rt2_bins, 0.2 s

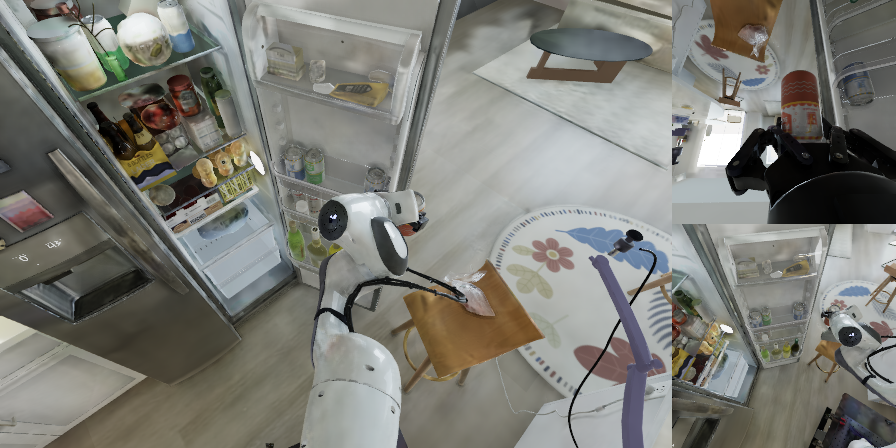R 527 -462 1275, 29 -75 -59, 93 37 -1, 67. Camera 119 -88 1926, 54 -22 -81, -38 -93 0

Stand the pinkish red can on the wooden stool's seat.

0 124 125 128 128 128 128 179
